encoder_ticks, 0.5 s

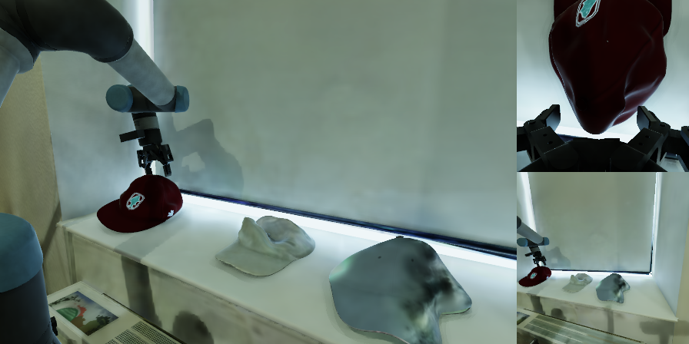R joints -161 -53 72 -105 -101 208, 643 307 118, 0 -21 -98, 15 97 -21, 85. Camera -155 -390 339, 90 38 -20, 39 -92 0
213,1440,2873,851,894,4409,85

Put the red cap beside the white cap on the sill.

207,1447,2890,831,899,4402,31
